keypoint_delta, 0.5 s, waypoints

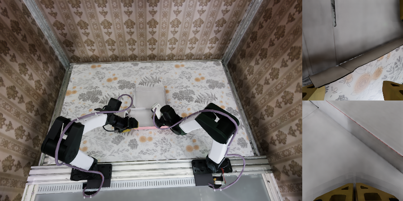R 32 920 448, -54 64 54, 70 0 71, 0. L -91 893 359, 63 77 1, 77 -63 4, 52. Camera 935, 1 86 52, 100 -1 0

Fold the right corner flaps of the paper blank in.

R507510494510516489510516489 L512500521504498498497503498
